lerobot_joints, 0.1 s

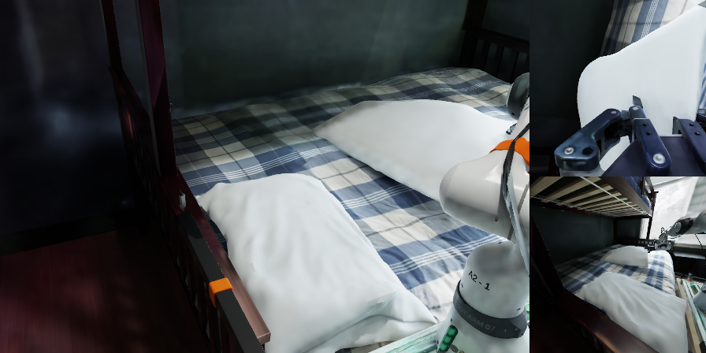R joints -62 60 -4 -70 100 121 124, 527 -683 220, 96 -7 -26, -27 -28 -92, 21. Camera -380 644 856, 78 -37 -50, -43 -90 0
{"j1.pos": -61.7, "j2.pos": 60.1, "j3.pos": -3.9, "j4.pos": -70.1, "j5.pos": 100.0, "j6.pos": 120.8, "j7.pos": 124.0, "grip.pos": 24}

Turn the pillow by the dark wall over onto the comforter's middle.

{"j1.pos": -63.5, "j2.pos": 67.3, "j3.pos": -3.1, "j4.pos": -61.8, "j5.pos": 103.7, "j6.pos": 123.8, "j7.pos": 125.7, "grip.pos": 0}
